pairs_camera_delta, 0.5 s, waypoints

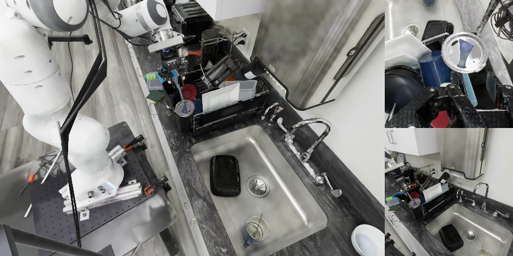R -62 -190 892, 28 92 27, -96 26 10, 41. Camera 841, 0 -60 -80

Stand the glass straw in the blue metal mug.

position x=+0 y=+8 z=+33 rotation rx=-0.8 ry=+0.2 rz=+0.4 grip=-1
